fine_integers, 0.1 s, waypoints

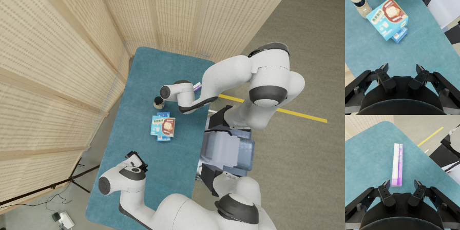R 404 -306 96, -32 -32 -89, -75 66 3, 73. L 575 184 200, -18 -23 -96, -82 58 1, 83. Camera 411 38 1092, 5 -18 -98, -98 -22 0
40446,-30614,9564,11152,-24533,2203,7317,57518,18361,19959,13207,-25467,1766,8343

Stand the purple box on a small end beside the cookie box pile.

41295,-32605,8139,10718,-24184,2826,7388,57181,19741,21037,12757,-25655,1842,8319
